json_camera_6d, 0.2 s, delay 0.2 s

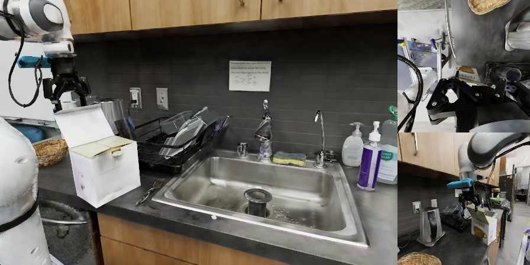R -411 -72 794, 10 97 21, 42 -23 88, 88. Camera 386, -2 -96 -27
{"arm": {"position": [-0.411, -0.072, 0.794], "rotation": [-0.903, -0.006, 0.430, 0.419, -0.234, 0.877], "gripper": 0.088}}

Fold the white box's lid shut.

{"arm": {"position": [-0.354, -0.052, 0.763], "rotation": [-0.808, -0.087, 0.582, 0.585, -0.229, 0.778], "gripper": 0.088}}
